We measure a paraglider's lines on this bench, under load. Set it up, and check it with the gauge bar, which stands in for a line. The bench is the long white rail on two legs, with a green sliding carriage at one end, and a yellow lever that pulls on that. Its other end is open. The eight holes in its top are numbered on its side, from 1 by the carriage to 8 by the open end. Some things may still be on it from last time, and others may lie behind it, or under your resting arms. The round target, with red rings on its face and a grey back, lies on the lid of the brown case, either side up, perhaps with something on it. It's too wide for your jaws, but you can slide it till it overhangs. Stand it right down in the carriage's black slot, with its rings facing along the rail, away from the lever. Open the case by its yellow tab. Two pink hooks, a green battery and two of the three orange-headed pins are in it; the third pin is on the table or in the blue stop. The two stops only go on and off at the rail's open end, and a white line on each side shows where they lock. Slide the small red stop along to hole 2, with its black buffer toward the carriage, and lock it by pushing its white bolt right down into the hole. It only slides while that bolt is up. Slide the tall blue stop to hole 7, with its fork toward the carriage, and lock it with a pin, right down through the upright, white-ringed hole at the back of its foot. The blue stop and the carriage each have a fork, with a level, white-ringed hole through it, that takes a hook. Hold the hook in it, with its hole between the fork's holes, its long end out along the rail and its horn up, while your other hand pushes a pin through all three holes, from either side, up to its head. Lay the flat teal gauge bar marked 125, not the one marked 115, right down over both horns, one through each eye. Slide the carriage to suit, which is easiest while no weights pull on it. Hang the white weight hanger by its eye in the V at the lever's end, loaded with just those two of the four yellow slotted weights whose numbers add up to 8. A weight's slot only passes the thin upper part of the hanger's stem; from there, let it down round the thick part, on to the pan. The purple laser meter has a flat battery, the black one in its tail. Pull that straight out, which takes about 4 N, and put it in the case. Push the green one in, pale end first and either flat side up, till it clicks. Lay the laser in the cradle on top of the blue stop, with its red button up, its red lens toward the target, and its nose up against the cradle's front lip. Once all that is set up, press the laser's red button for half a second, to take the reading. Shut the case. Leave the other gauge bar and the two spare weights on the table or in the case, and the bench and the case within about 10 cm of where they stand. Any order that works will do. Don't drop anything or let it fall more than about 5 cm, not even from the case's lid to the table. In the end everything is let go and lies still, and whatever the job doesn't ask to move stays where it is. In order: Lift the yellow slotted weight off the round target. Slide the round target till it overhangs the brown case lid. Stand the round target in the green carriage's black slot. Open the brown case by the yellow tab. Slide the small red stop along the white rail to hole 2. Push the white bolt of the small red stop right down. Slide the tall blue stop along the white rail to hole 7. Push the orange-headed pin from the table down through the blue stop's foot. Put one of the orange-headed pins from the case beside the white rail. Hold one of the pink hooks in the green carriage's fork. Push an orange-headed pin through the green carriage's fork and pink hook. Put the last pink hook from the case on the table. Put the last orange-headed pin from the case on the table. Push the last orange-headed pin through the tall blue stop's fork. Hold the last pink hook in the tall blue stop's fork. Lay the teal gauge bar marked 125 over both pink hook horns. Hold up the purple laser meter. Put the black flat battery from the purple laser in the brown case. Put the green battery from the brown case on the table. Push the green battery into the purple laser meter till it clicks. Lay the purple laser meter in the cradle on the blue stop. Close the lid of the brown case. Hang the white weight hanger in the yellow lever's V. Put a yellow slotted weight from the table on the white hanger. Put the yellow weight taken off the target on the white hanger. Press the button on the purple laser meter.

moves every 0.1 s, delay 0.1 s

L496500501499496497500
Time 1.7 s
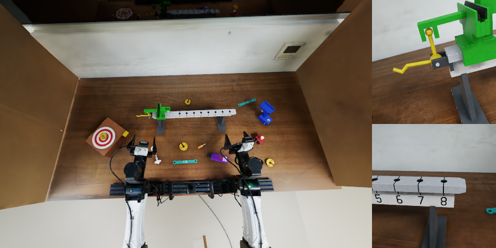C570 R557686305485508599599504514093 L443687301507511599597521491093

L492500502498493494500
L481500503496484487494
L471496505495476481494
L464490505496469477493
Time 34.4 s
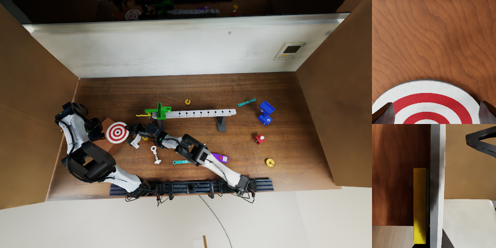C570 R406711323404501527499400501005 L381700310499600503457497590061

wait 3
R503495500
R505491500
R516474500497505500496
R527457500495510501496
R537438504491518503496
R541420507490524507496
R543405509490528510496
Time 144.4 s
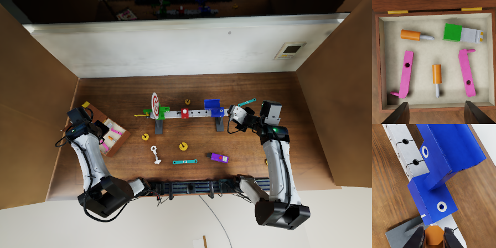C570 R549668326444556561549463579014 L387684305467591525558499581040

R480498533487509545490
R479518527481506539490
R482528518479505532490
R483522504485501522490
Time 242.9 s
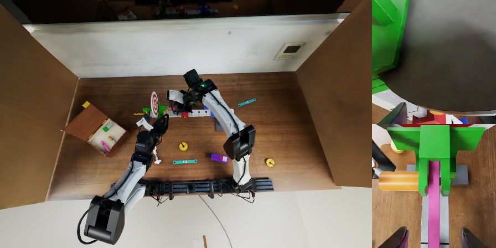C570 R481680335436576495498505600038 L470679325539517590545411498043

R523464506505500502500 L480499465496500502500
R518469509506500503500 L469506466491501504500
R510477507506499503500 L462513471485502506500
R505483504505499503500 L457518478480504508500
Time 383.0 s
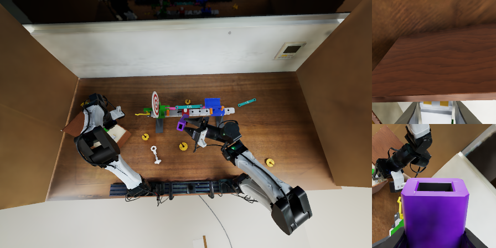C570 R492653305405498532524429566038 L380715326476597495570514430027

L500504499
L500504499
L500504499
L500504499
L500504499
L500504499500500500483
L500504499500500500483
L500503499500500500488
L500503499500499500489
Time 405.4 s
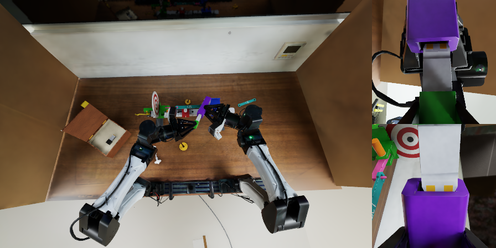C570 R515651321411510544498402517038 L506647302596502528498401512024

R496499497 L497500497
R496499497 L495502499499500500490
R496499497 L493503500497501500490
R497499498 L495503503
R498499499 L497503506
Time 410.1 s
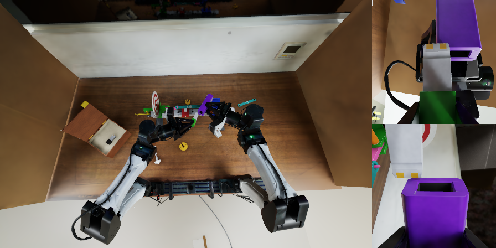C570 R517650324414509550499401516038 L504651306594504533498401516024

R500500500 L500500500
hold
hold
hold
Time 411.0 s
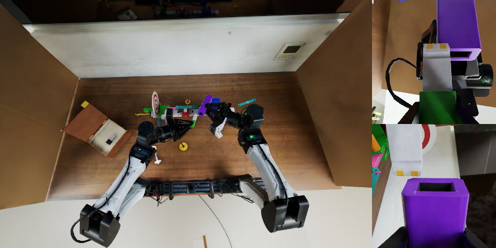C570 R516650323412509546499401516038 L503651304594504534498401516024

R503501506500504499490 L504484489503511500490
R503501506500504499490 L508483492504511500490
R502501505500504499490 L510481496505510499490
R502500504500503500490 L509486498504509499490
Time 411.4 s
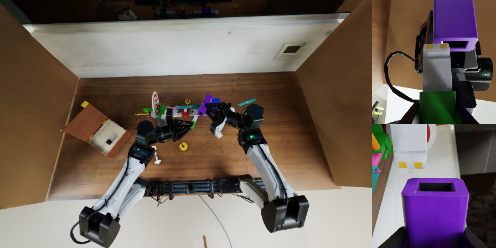C570 R517650323412509547499401516038 L503649303595504530500401515024

R501500503 L508488496503508499490
R501499501 L506487494503507499490
L505485494503506499490
L505485494503506499490
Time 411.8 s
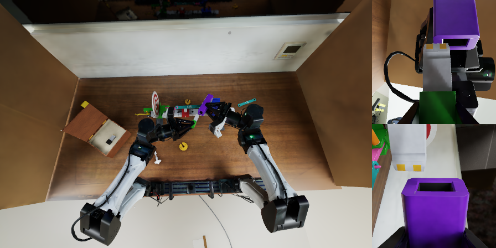C570 R517650324413509549499401517038 L504650303596505529500401515024

L505485494503506499490
L504490495502505499490
L503497496500503500490
L501500498
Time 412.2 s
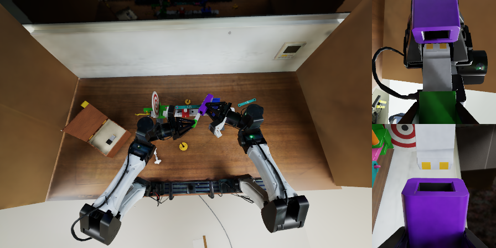C570 R517650324413509549499401516038 L504646302597503525500401512024

hold
hold
hold
hold
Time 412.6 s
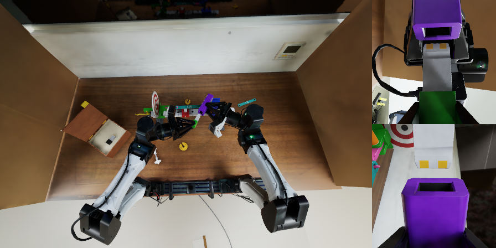C570 R517650324413509549499401516038 L505646302597503524500401513024

hold
L501501503
L503501506
L504501508
L504500508
L503498505
L502498503
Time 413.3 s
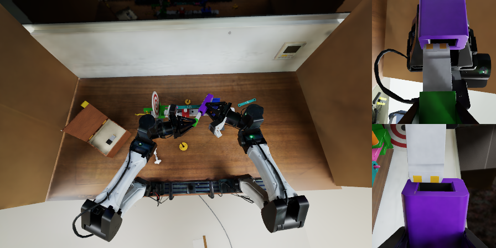C570 R517650324413509549499401516038 L505648304597504524501401514024

L502497501
L502497501
L501497501
L501498501
hold
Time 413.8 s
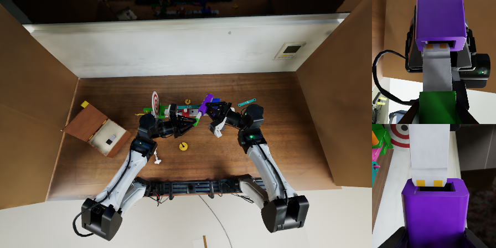C570 R517650324413509549499401516038 L506647304597504524501401514024

hold
hold
hold
hold
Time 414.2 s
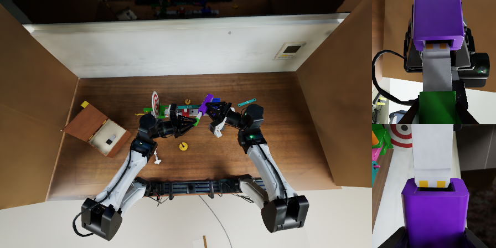C570 R517650324413509549499401516038 L506647304597503524500401513024

hold
hold
L501501501
L501501503
L502501505
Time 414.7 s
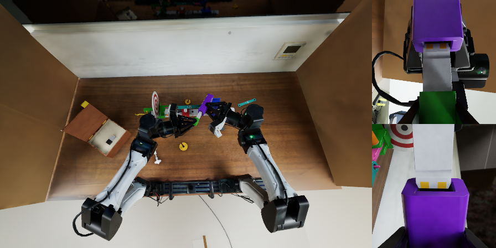C570 R517650324413509549499401516038 L506647305597503524500401513024

L503501507
L503501506
L503502506
L503502507
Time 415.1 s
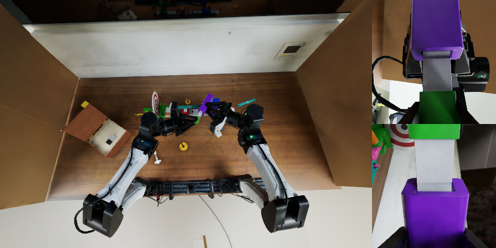C570 R517650324413509549499401516038 L507647307597503524500401512024

L503502506
L503502507
L504502507
L503502507
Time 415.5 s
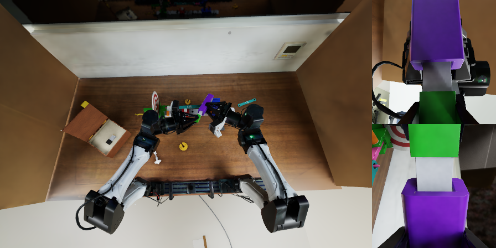C570 R517650324413509549499401516038 L509647309597503524500401512024

L503502507
L503501507
L503502507
L503502507
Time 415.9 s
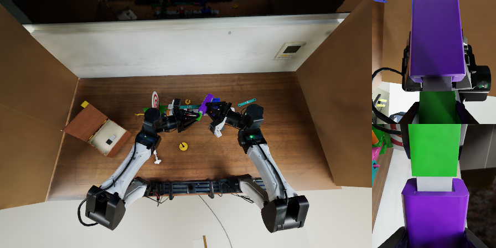C570 R517650324413509549499401516038 L510647311597503523500401513024

L503502508
R498501498 L503502508500500499490
R497501497 L504502509
R496501496 L503503511498500498490
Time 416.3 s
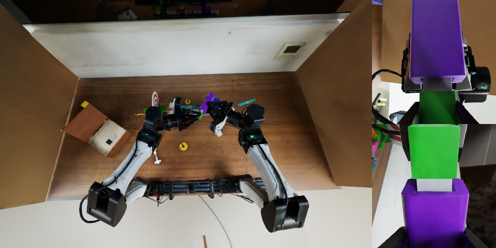C570 R518650325415509551499401516038 L511647312597502522499401512024

R495502495499497500490 L501503511497501498490
R493501494499496500490 L499504513496501498490
R492501492499495500490 L497504514495501499490
R491501491500494500490 L495504514495500500490
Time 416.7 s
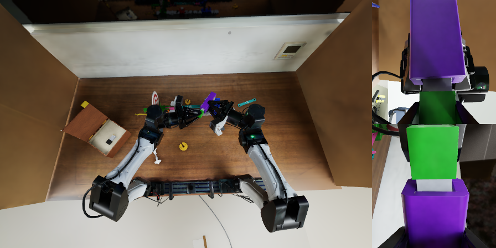C570 R520650327417509554500401516038 L512648314598500518498401511024

R491501490500493500490 L494505514496500501490
R493501492500494500490 L494505513497499501490
R493501492500495500490 L494505515497497501490
R493501492500495500490 L494505517497496501490
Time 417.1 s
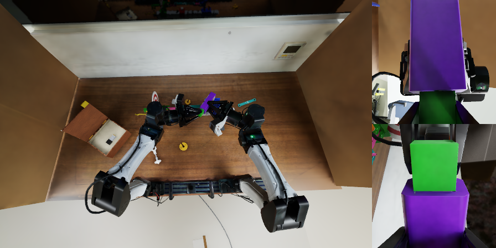C570 R519650326416509554499401516038 L512648315599500515498401512024

R493501492500495500490 L494506520497495501490
R493501492500494500490 L494506520497494501490
R492501491500494500490 L493507520497493501490
R492500490500493500490 L492507521497492501490
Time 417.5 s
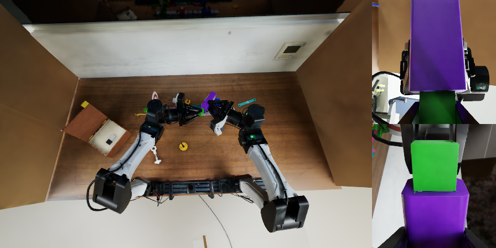C570 R520650327417509555500401516038 L512648316599500512499401513024

R492500490500493500490 L492507521497492501490
R491500489500492500490 L492507520497492501490
R491500489500492500490 L492507520498491501490
R491500489499492500490 L492506520498491501490
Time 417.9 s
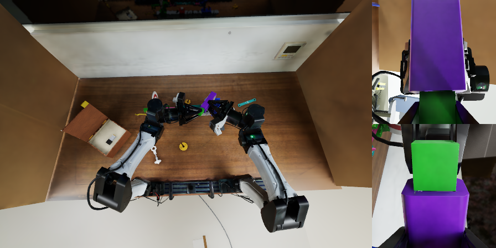C570 R520650327417509556499401516038 L512648316599500511499401513024

R491500489500492501490 L492506520498491501490
R491499489500492501490 L492506520498491501490
R491499489500492501490 L491505519498491501490
R491500489499492501490 L492506519498491501490
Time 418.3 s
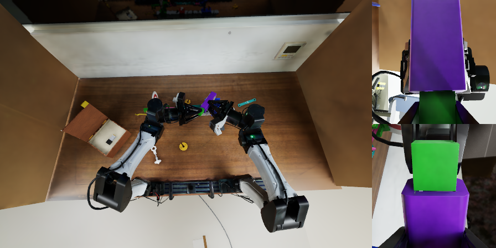C570 R520650327417509556499401516038 L512648316599500511499401513024

R491500489499492501490 L492506519498491501490
R491500489500492501490 L492506519498491501532
R491500489500492501490 L492506519498491501532
R494500492499494500490 L492506517498492501519
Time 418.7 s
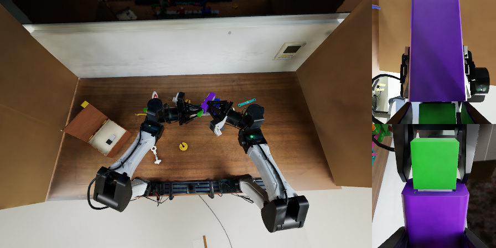C570 R518650325415509551499401516038 L512648318599501514499401513045

R502501501 L495504508498496501500
R507501508500506499490 L498501500
R507499510501507500490 L500499497
R507500510501507500490 L500498496
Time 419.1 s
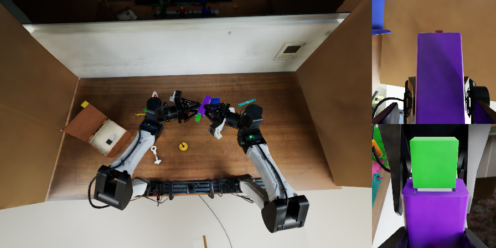C570 R515650322411509544498401516038 L510650322598502521499401515054

R506500509500506499490 L500499496
R505501506499504499490 L500499497
R503501504 L500499497
R502498502 L500499497
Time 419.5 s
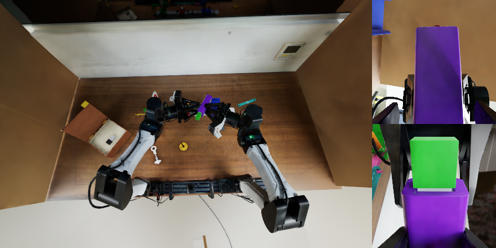C570 R516651323413510548498402517038 L510650322598502521499401515054

R501498501 L500499497
R501498500 L500499497
R500498500 L500499498
R500498500
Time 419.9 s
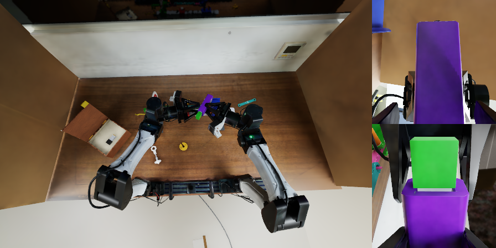C570 R517651324413510549498401517038 L510650322598502520499401515054

R499498499
R499498500
R499498500
R500498500
R500498500
R500498500
R499498499
hold
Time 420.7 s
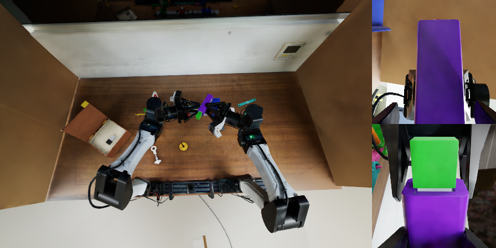C570 R517650324413510549498401516038 L510650322598502520499401515054

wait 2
L498499497
L495498495501499499500
L492498489
L489501483501500499500
L488505479
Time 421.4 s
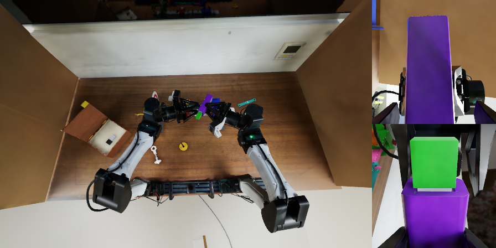C570 R517650324413510548498401516038 L508647319598500521498401512054

L489507478499501499500
L493508484
L498508486497502500500
L502509487497502500500
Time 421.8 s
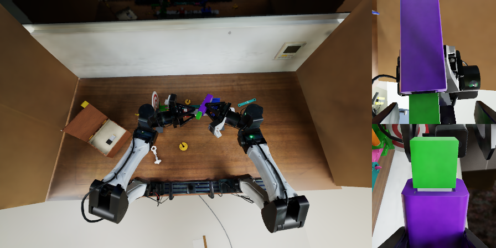C570 R517650324413510548498401516038 L505646314598498520497400509054

L503510488496501500500
L506511492496501500500
L509511497496501500500
L512511499495501500500
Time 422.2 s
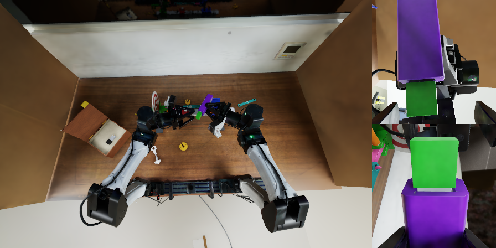C570 R517650324413510548498401516038 L505645312598498519496400507054

L512512500495500500500
L512512503495499500500
L512512505495499501500
L509513506495499501500
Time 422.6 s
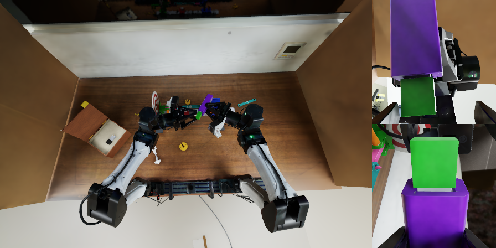C570 R517650324413510548498401516038 L507645311598497518496400507054

L507512506495499501500
L506511505496499500500
L506510505496499500500
L506511504495499501500
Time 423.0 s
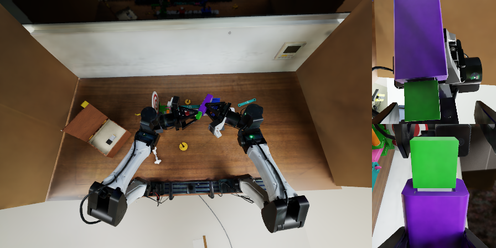C570 R517650324413510548498401516038 L508645311598497518496400507054

L506512504495499501500
L504509504496499501500
L502506503497499500500
L501504501
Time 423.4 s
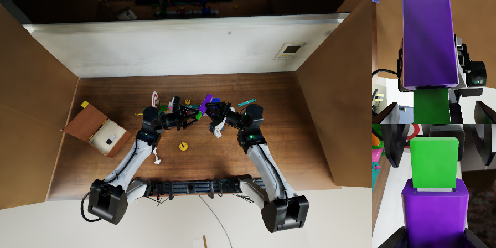C570 R517650324413510548498401516038 L509647312598499519497401511054

L501503500
L500502499
L500503499
L500503499
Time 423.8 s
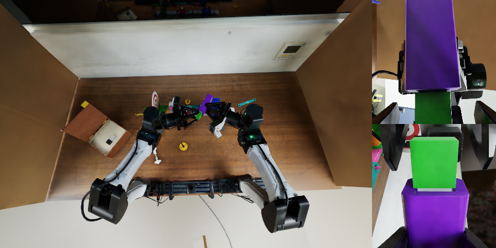C570 R517650324413510548498401516038 L509647312598499519496401511054

L500503499
L500502499
hold
hold
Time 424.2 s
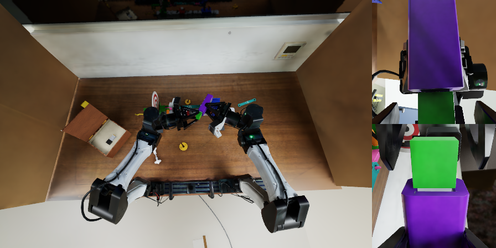C570 R517650324413510548498401516038 L509648312598499519496401512054

hold
L500500500500500500460
L500500500500500500460
L500500500500500500478
L500500500500500500489
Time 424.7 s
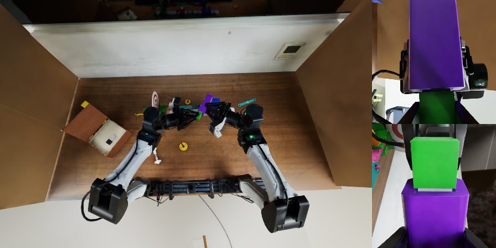C570 R517650324413510548498401516038 L509648312598499519496401512024

L500500500500500500489
L500500500500500500489
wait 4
R497499496501497501490 L499501503500499500490
R494498491501495501490 L499502507499497500490
R491497488501492501490 L498503511499495501490
R490497485500491501490 L496505515498493501490
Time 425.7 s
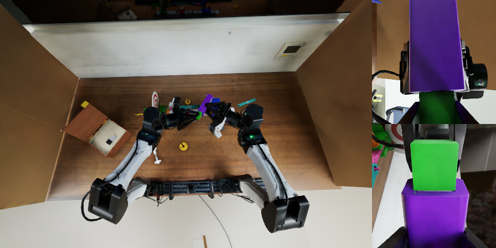C570 R516650323413509548498401516038 L509648312598499519496401511024

R488496482501489501490 L496506518498491501490
R485495478501486502490 L496507522497490501490
R483494474501484502490 L495507525497488501490
R480493470501481502490 L495508529497487501490
R480493470501482502490 L495508528497487501490
R481493470501482502490 L495508527496487501490
R480493470501481502490 L495508527496487501490
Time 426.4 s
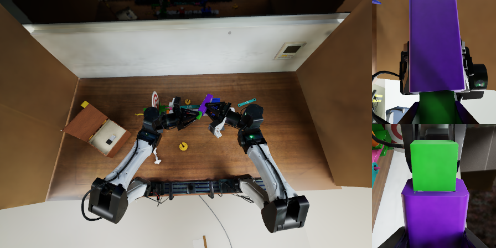C570 R516650324413509548498401516038 L509648313598498520496401511024

R480493470501481502490 L495508527497487501490
R484494474501484502490 L496507523497489501490
R487495479501487502490 L497506520498491501490
R489496482501489501490 L497505517498492501490
R492497486500492501490 L498504514498494501490
R492497486500491501490 L498504514498494501490
R494498489500493501490 L498503511499495501490
R495498492501495501490 L499503509499496501490
R496498494501496501490 L499502507499497501490
R498499496500498501490 L500501505500498501490
R500500499500499501490 L500501503500499501490
R501501501500501500490 L500500501500500501490
R501501501 L500500501
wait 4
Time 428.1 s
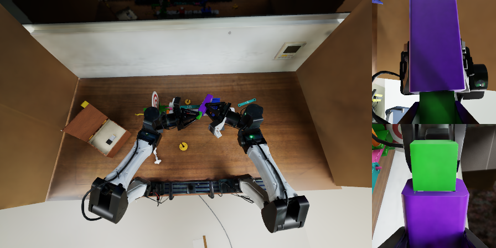C570 R517650324413510548498401517038 L509648313598499519497401512024

hold
hold
hold
L500499500500500500532
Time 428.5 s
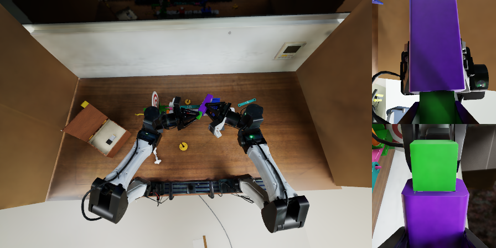C570 R517650324413510549498401516038 L509648313598499519497401511024

L500499500500500500532
R501502500 L500498500501500499519
R501504500 L500497500
R500504500 L500497500
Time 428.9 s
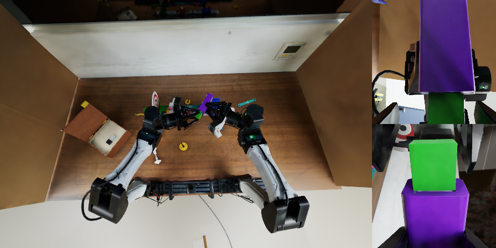C570 R517649324413508549499401515038 L509648313598500519497401512054

R500503500
R500503500
R500503500
R500503500
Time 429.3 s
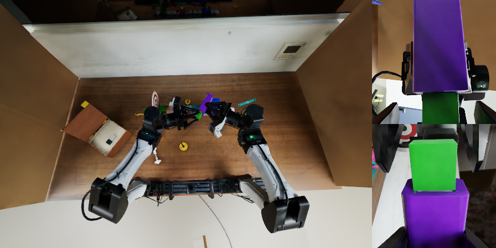C570 R517649324413509549498401515038 L509648313598499519497401511054

R500502500
R500502500
R500502500
hold
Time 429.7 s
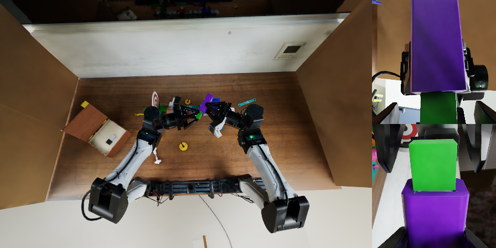C570 R517650324413509549498401515038 L509648313598499519497401512054

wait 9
L489501498
L477501497
L468501493
L465496488
L477492485503503500500
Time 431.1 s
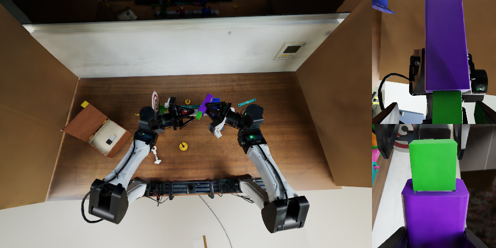C570 R517650324413509549498401516038 L501650314597500523497401513054

L489493487502504500500
R501498498495501502490 L496496489501504500500
R502495496490503503490 L496497492
R504491491480506507490 L496497494
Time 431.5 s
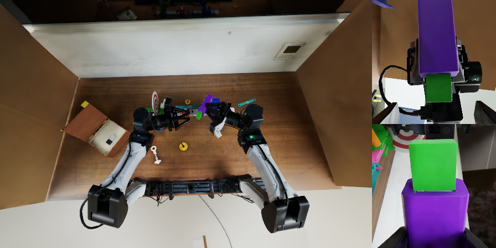C570 R517652323413512548499403523038 L499649312598499520497401513054

R506482487475510510490 L496497494
R508479488472514512490 L497497495
R509478491472517513490 L498497496
R508484493471518513490 L499499498
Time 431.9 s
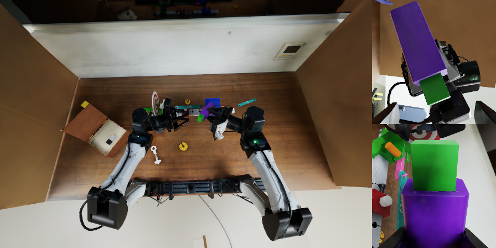C570 R519654317418523552511417555038 L498648311598499519496401512054

R508491494470519513490
R508496496470520513490
R509498497470521513490
R509500497471523512490
